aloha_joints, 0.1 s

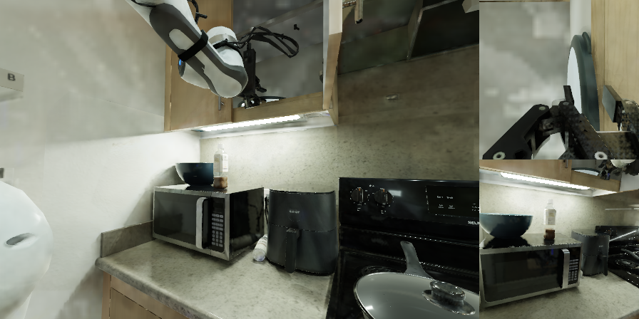R joints -2 -13 -3 -108 -107 163 19, 679 -52 665, 93 -36 0, 0 1 -100, 37. Camera -28 -300 374, 90 44 5, 44 -90 1
[-0.037, -0.228, -0.045, -1.876, -1.867, 2.842, 0.334, 0.42]

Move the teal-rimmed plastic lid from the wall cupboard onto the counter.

[-0.035, -0.211, -0.041, -1.862, -1.860, 2.828, 0.326, 0.41]
